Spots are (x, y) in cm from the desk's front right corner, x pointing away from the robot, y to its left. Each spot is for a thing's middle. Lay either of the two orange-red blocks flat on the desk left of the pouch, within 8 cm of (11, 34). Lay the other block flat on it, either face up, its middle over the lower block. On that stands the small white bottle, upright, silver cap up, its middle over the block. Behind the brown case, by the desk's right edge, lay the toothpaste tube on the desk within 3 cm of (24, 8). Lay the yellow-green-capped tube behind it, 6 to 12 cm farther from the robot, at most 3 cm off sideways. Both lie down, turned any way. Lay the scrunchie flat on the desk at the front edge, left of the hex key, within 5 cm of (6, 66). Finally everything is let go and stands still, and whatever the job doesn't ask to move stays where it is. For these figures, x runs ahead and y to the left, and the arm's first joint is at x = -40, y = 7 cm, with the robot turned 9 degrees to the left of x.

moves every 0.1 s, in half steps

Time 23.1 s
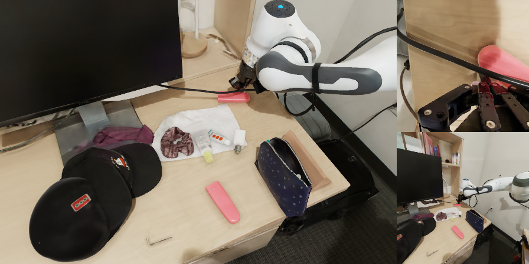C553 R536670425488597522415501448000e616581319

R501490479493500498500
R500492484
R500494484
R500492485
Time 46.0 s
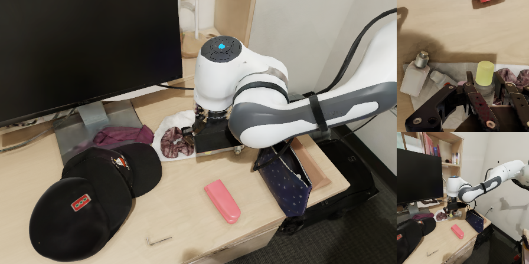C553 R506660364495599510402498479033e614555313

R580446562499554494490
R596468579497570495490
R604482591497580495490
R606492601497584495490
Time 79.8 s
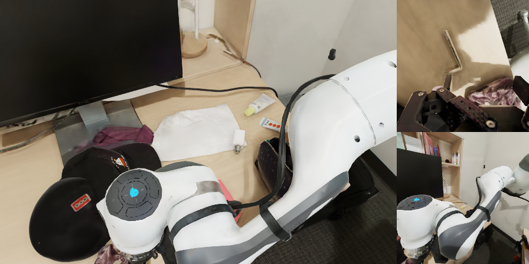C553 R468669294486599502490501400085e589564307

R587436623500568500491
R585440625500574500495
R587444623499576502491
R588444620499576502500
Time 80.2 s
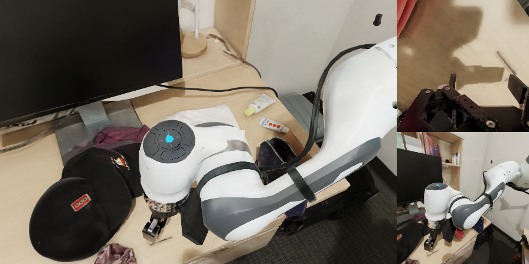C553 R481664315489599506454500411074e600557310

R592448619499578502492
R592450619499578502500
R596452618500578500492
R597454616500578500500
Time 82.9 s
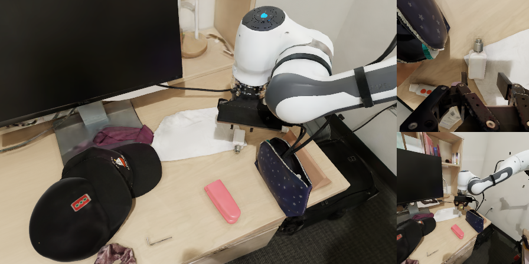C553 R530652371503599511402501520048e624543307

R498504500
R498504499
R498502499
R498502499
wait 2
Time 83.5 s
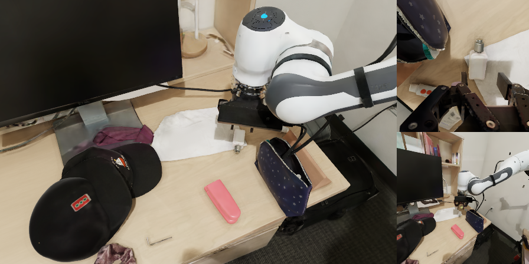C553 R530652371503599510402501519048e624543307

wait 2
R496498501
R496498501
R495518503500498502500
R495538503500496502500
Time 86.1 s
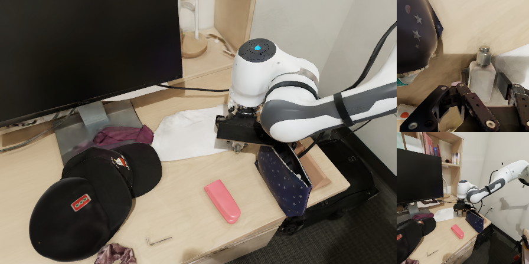C553 R529670373501599510401500516048e622553312

hold
hold
R501500498500500500471
R501500498500500500471
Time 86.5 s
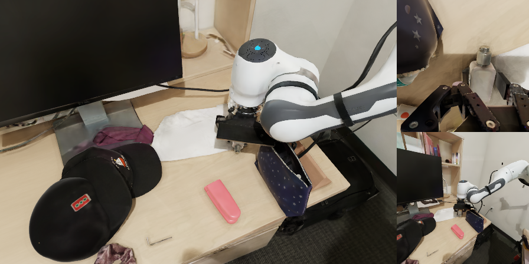C553 R529670373501599510401500517040e622553312

R501500498500500500474
R501500498500500500485
R501500498500500500488
R501500498500500500488
R501500498500500500488
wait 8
R500474498
R496450501
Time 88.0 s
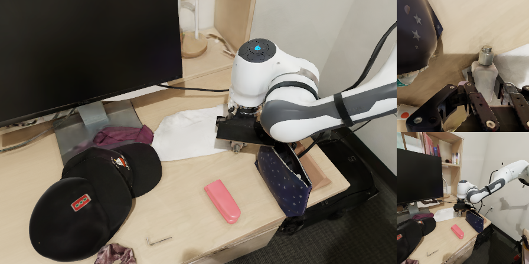C553 R529670373501599510401499517031e622553312

R490424494496484499490
R486404487491468496490
R486408479483444490490
R485418475478426487490
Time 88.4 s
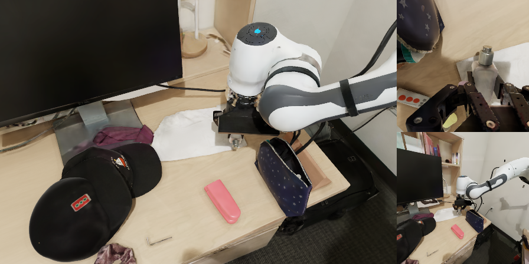C553 R526660371501600507400501501031e623551311

R481430472473412484490
R474440469469404485490
R467448467466400486490
R460454463462398489490
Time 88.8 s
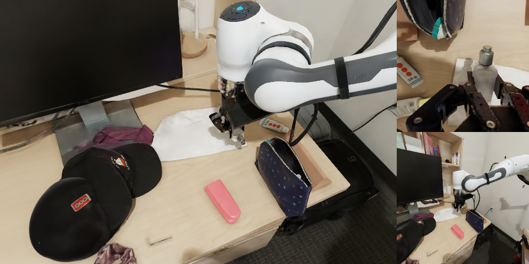C553 R525652366510600498411508455031e619551311

R459460459460398487490
R460464456460398487490
R464466454467402475490
R467466451474406463490
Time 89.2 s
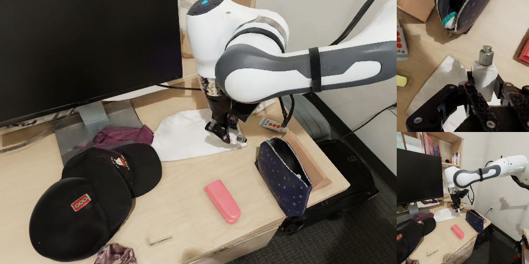C553 R521647359523597492445506417031e609554311

R468466448482406453490
R471466452489408447490
R476470453492408444490
R482472455492408444490
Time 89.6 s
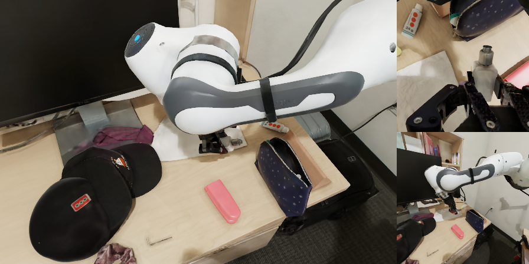C553 R516644350548587506491512401031e592556306

R491474457494410442490
R497474457494410442490
R504474458499412440490
R508472457506410441490
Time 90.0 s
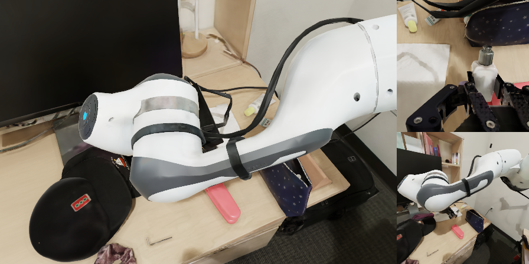C553 R513644341561573531538508408031e581556299

R515470461521412445490
R518466465537412449490
R525464467546414453490
R527464466551414456490
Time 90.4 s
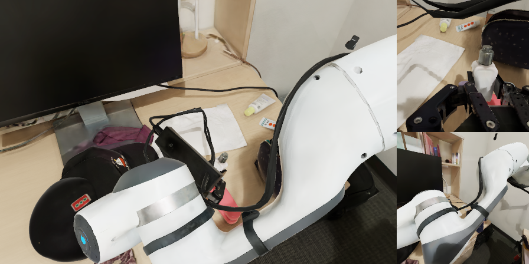C553 R512644334554551567574510433031e579551294

R527466468553414458490
R525468469554414460490
R522472472551422464490
R520472474546430470490
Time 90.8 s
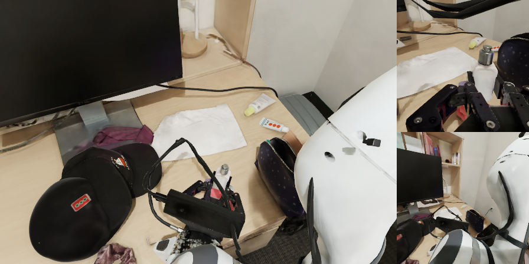C553 R514645329526524594596506472031e578545289

R516482475534452479490
R513490478524472488490
R505482486515488494490
R494476493512494497490
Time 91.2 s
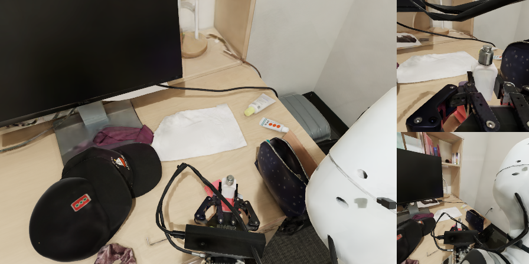C553 R517648326512514598599501488031e577544287

R492470500508498500490
R490470502508500500490
R493470504508500500490
R493470504508500498490
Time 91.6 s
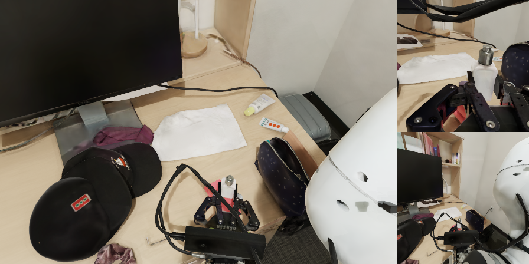C553 R517646326511513599599501489031e576544287

R492476502506500499490
R494482500
R498490499
hold
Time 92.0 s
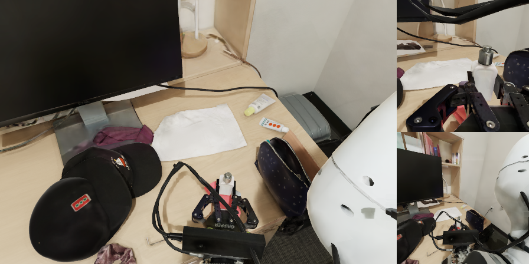C553 R515643326510510599599502490031e576542285

R504504501
R504506501
R504506501
R502504500
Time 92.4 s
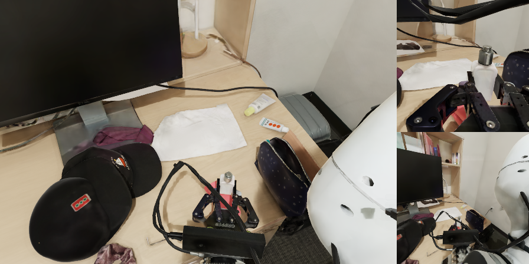C553 R516643326511510599599501489031e576542285

R501504498
hold
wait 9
R500522498
R500540500
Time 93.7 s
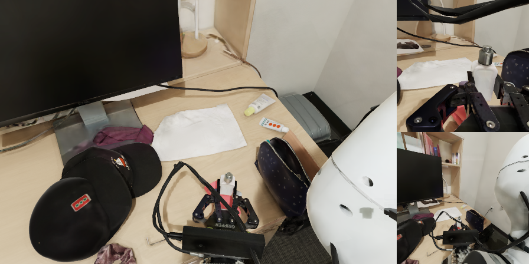C553 R516644326511511599599501489031e576542285

R500554500
R499562502
R497554505
R495542505505498505490
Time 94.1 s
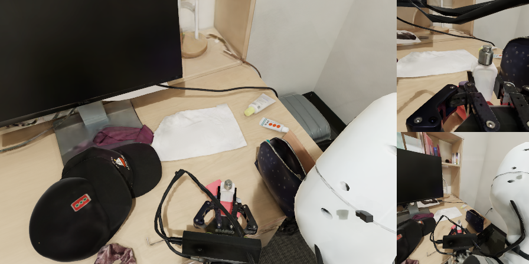C553 R517651325512513598599498488031e573547286

R493530506505498505490
R493524506506498507490
R496514507506498507490
R496508507508498506490
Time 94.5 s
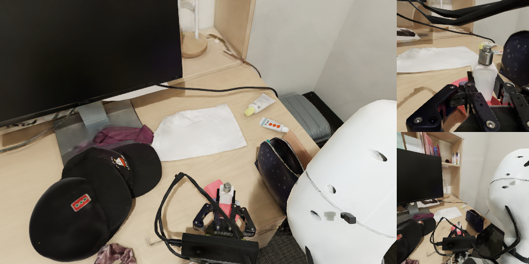C553 R516654325513513598599498487031e572550287

R496508507505496505490
R498508507505496505490
R497508505505496505490
R497508505505496505490
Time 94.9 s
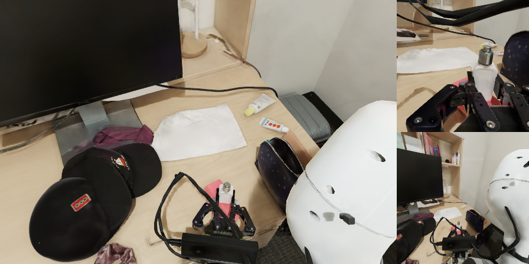C553 R516654325512512598599499488031e572550287

R499508504505498505490
R500508502
R500510500
R500510500
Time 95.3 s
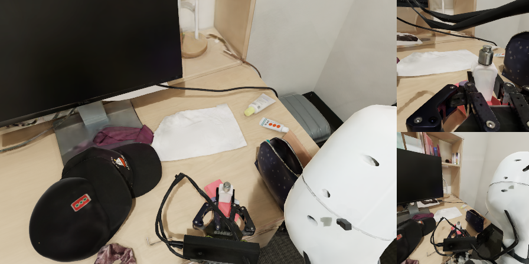C553 R516654326511510599599501489031e571551287

R500510500
R500510500
R500510500
R500510500496500501540
R500510500496500501540
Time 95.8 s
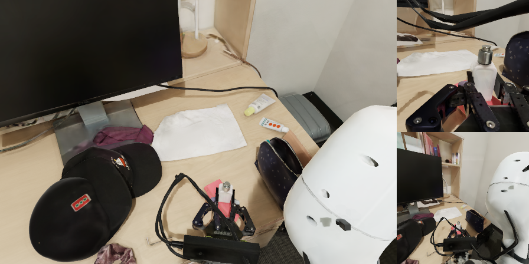C553 R516655325511510599599501489037e571551287

R500508500498500499538
R499500502498500499528
R497492503500500500519
R497488503500500500509
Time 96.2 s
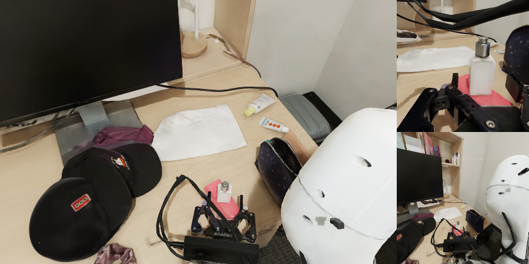C553 R516657325512511599599501488071e571553288

R499488502
R500490500
R500490500
R500490500
R500490500
R502492500
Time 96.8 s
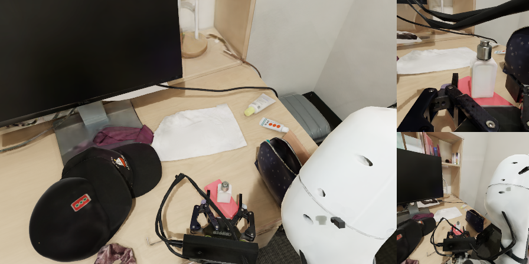C553 R516656326512511599599502488071e571552287

R503494497
R503486481
R501476465
R500456442
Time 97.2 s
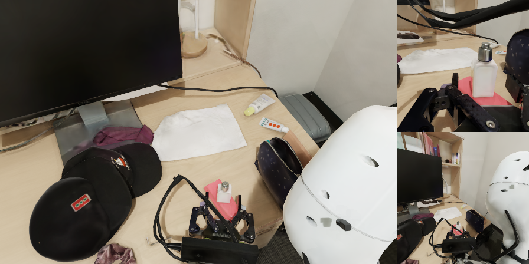C553 R515654323510512599599502489071e571551287

R501436430
R503426431
R505426439
R507446463
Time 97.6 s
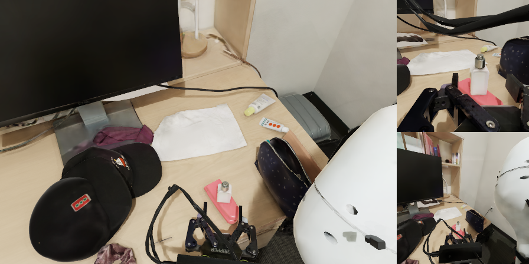C553 R513646314510513599599502490071e572546283

R510466481506502499500
R511482495505502497500
R512492499505504497500
R510494499503504497500
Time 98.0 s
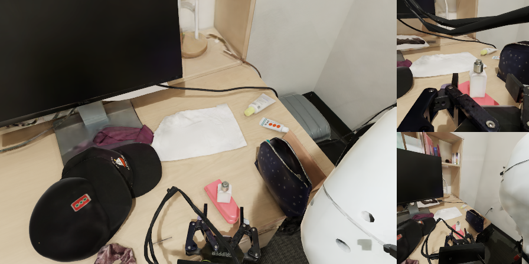C553 R513643312509512599600501490071e572543282

R510494499504504499500
R506496499
R504496499
hold
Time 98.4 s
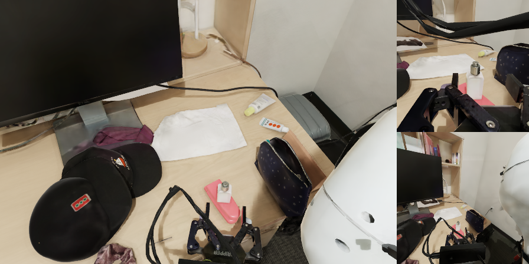C553 R515642312511511599599501489071e572543282

hold
hold
hold
hold
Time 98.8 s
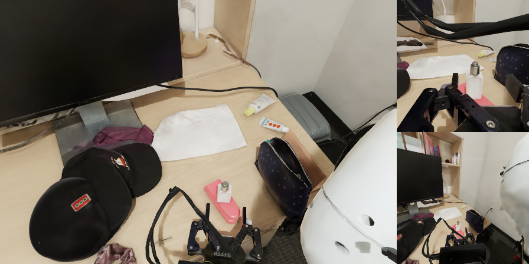C553 R515642312511511599599500489071e572543282

hold
hold
hold
hold
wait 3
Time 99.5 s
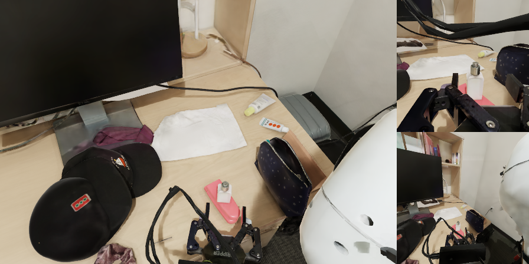C553 R514642312511511599599501489071e572543281

hold
hold
hold
hold
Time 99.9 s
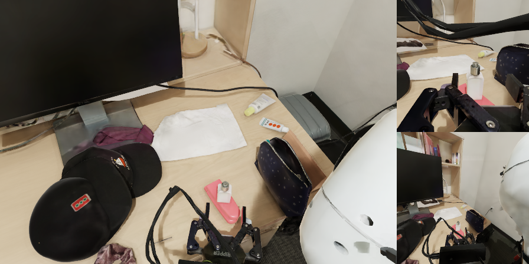C553 R515642312511511599599501489071e572543281

hold
hold
hold
hold
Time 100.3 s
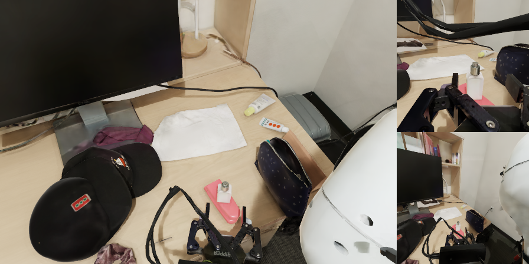C553 R515642312511511599599501489071e572543281

hold
hold
hold
hold
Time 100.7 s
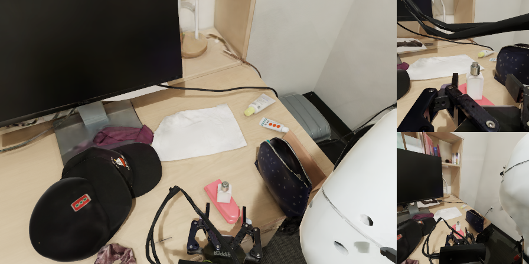C553 R515642312511511599599501489071e572543281

done
